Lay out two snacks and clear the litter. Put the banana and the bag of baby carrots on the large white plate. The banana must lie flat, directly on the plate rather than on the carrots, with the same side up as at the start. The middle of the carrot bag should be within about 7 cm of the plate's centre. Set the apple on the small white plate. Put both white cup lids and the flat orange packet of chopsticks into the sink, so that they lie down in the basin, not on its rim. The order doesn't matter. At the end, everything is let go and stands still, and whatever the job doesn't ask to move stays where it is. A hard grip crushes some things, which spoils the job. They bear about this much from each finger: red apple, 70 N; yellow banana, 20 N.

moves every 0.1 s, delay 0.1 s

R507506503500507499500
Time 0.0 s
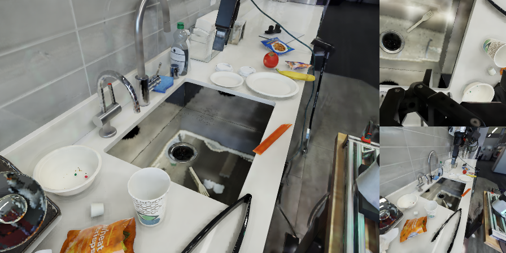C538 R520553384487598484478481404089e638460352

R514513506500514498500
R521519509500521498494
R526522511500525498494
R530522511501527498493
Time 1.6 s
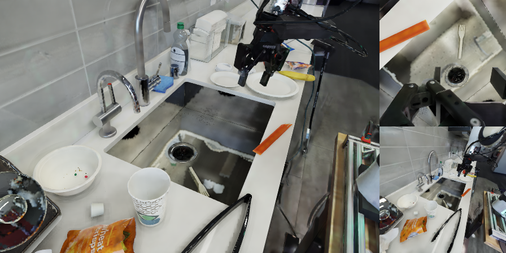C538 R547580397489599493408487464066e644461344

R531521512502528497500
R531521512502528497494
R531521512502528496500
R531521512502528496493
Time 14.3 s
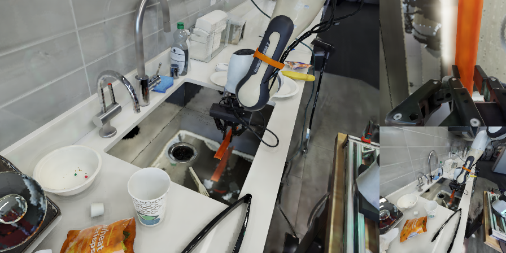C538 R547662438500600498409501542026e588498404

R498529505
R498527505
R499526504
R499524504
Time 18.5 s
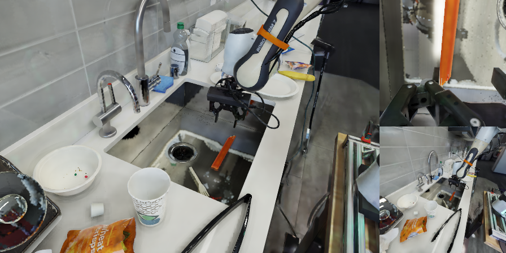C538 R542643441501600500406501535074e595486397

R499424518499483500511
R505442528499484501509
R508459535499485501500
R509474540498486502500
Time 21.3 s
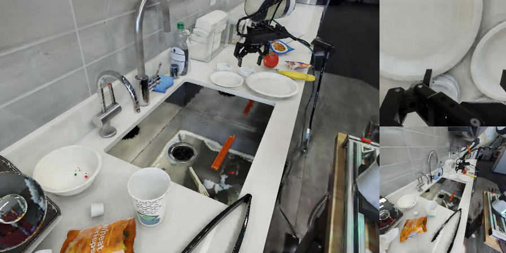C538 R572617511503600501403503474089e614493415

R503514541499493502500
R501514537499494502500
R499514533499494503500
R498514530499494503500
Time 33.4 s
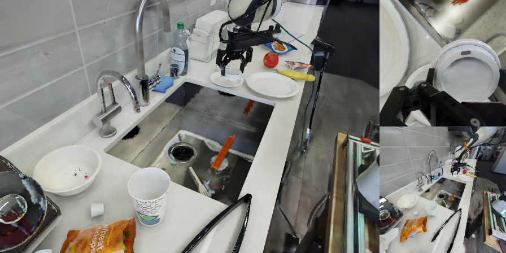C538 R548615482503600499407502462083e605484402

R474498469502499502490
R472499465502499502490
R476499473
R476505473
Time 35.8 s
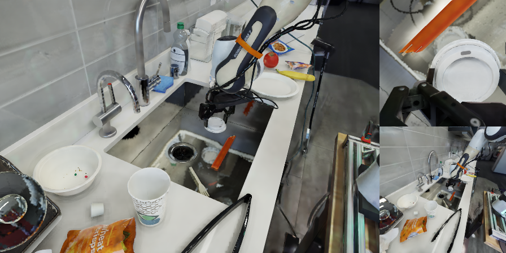C538 R535658452501600498407500463083e587502405

R485532513503498501490
R486529512503498501490
R486526511503498501490
R487524511503498501490
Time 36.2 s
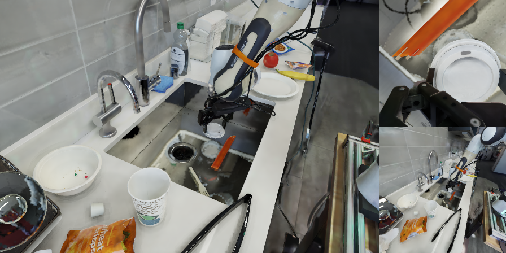C538 R534665452501600498407500463083e585508408

R487522510503498501490
R487521510503498501490
R487519510503498501490
R488519510503498501490
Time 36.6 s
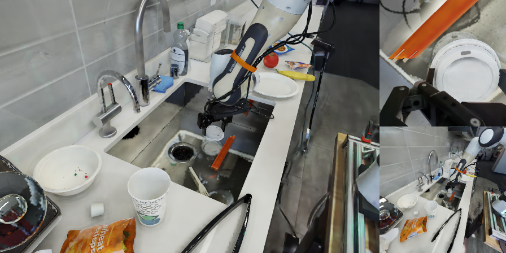C538 R534668453501600498407501463083e584510408

R488519510503498501490
R488517509503498501490
R488515509503498501490
R488512509503498501490
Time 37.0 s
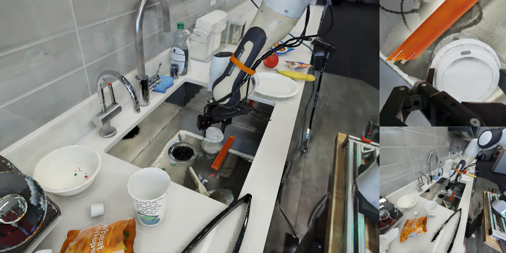C538 R534671453502600498407501463083e583512409

R488511509503498501490
R488510509503498501490
R490510507
R493508505502499500514
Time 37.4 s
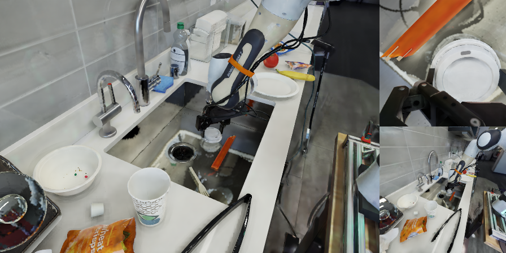C538 R532672454501600500408501462083e582515409

R497505503501499500507
R499501502500500500507
R501498501
R501497500
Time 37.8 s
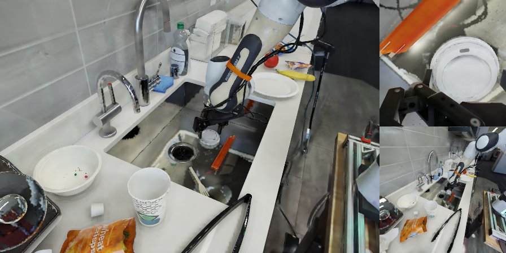C538 R531674455501600501408501461089e581517409

R502497499
R502497498
R502497498
R502497498
R502497498
R502497498
R502497498
R501497497
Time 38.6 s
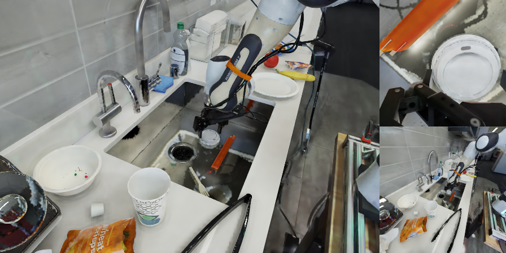C538 R531674456501600501408501462089e581517409

R501497497
R500498497
R501498497
R501499497
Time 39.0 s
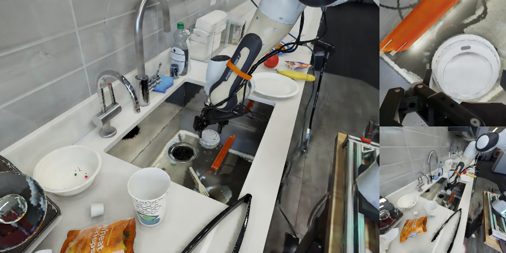C538 R531674456501600501408501462089e581517409

R501499498
hold
hold
hold
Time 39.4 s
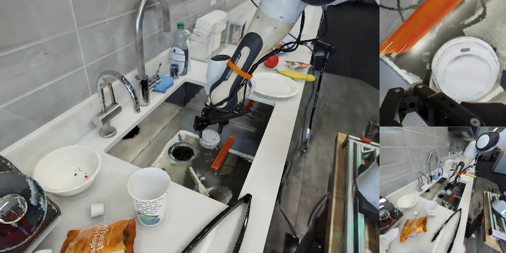C538 R531673455501600500408501462089e582514409

hold
R500488501
R500475501
R500453500
R500434499
R501421498501500500500
R503415496
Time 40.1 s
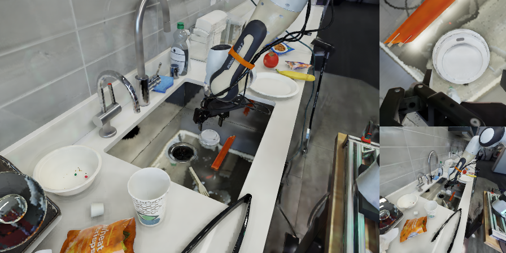C538 R530659456501600501408501462089e585505406

R504414495501500501500
R505416493501500501500
R507420502502500502500
R509423511
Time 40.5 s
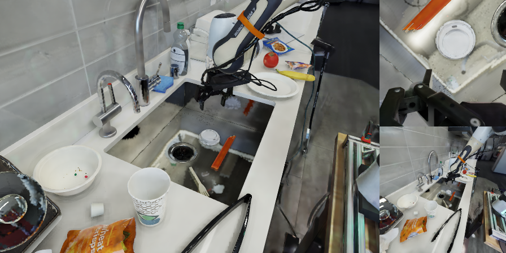C538 R530637457501600503407502462089e591490399

R510441523501499502500
R511458533501499502500
R510473539
R505488532
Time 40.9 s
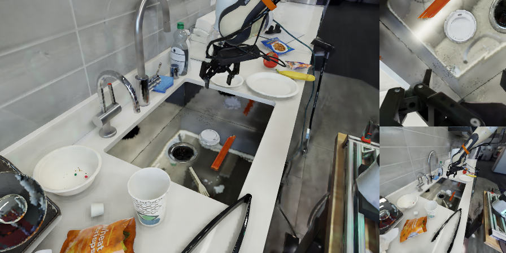C538 R534618463500600505407502463089e599480393

R502497537501498502500
R500502542
R500505549
R498508544
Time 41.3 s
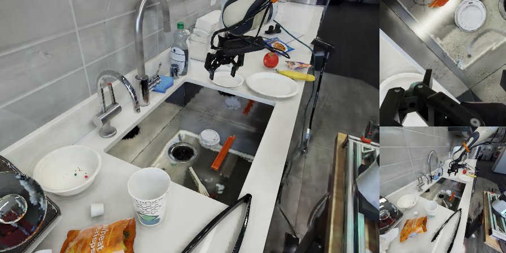C538 R538614472499600506407502462089e601480395

R498511547501499501500
R498513550
R499513555
R497512547
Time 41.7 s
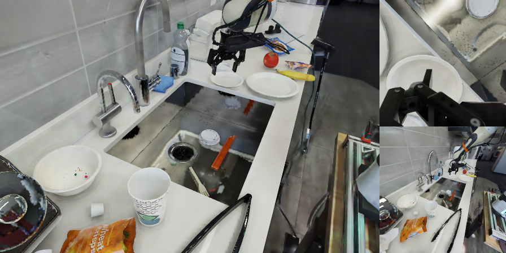C538 R541614483499600507407502463089e601484399

R497512549501499502500
R498513551
R499513556501498502500
R498513548
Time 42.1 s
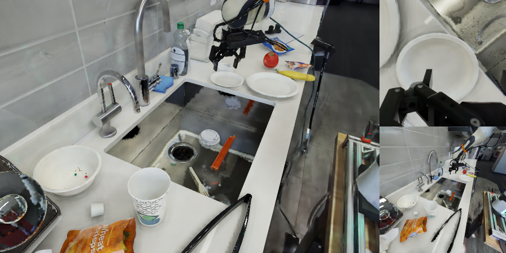C538 R543615495499600508407502463089e600489405

R498513550501498502500
R498514551
R499514556502498502500
R497513548
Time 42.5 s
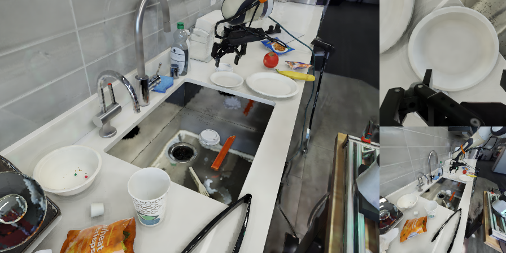C538 R546616506498600508407502463089e601495410

R498514550
R498514550
R498513551502499502500
R497513544
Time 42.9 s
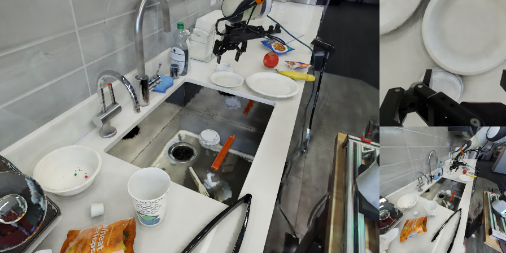C538 R548617519498600509407501463089e601503416

R496514539
R495513534
R494512532501498501500
R494511528502498501500
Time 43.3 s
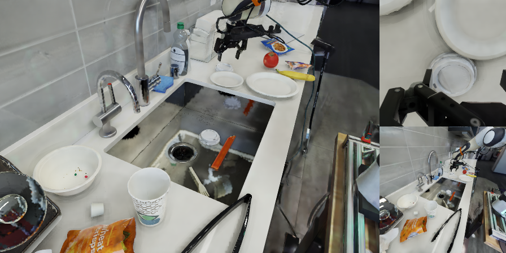C538 R550618526497599510407501464089e601509419

R494511526502497501500
R494511523502497501500
R494511521
R495511519
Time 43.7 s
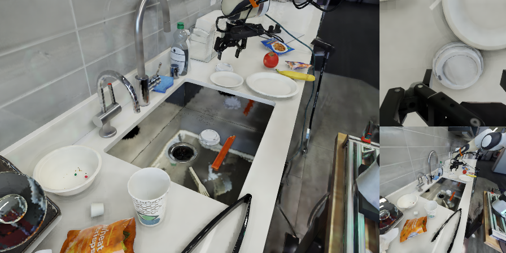C538 R550618531497599510407501463089e601514421

R495510519
R495510518
R494510516
R494510513
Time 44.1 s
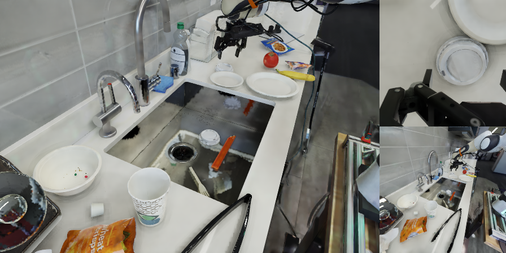C538 R550619534497599511407502463089e601517423

R493510511
R493509509
R494509508
R494509508
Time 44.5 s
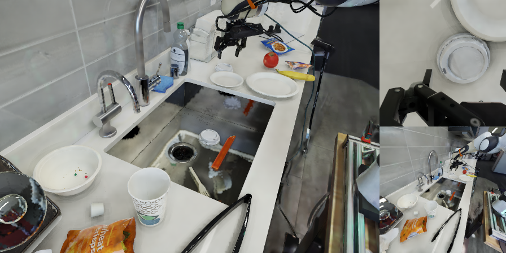C538 R550619535497599510407501463089e601520423

R495507508
R495503507
R495499506
R496496504
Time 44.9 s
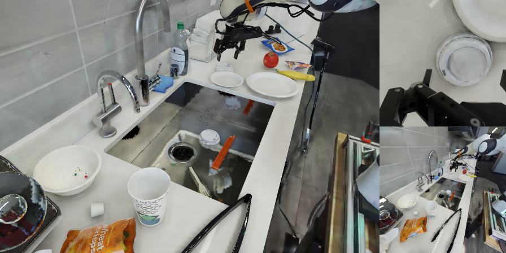C538 R550622536496599511408501461089e600523424

R498496502
R501497500
R502499499
R503500498
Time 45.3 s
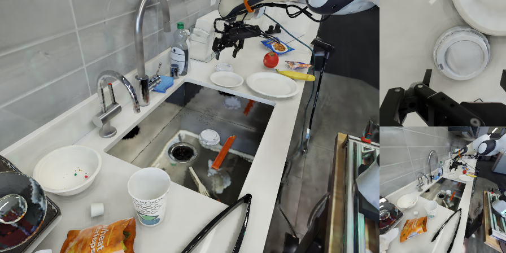C538 R548621537496599512408501461089e600524424

R502500498
R501500498
R501500498
R501500498
R501500498
R501500498
R501500498
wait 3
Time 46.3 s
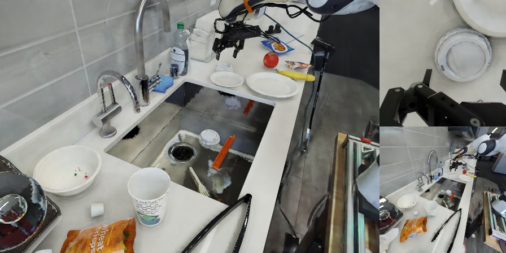C538 R549621537497599512408501461089e600524424

hold
R500498499
R500498499
R499506500
R498514500
R498514501
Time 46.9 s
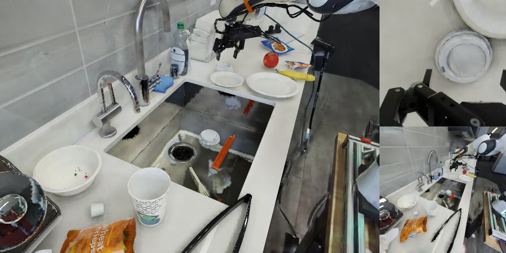C538 R549622536497599511408501461089e600523424

R497516502
R496517504
R495518505
R495518506
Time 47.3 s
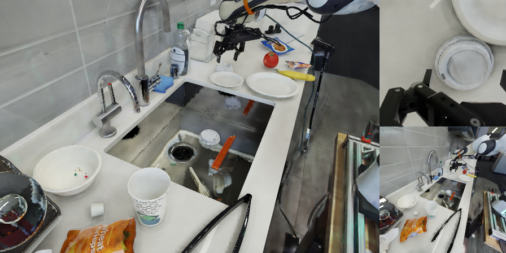C538 R550624535497599510408501461089e600524424

R495518506
R495517506
R495513506
R495513506
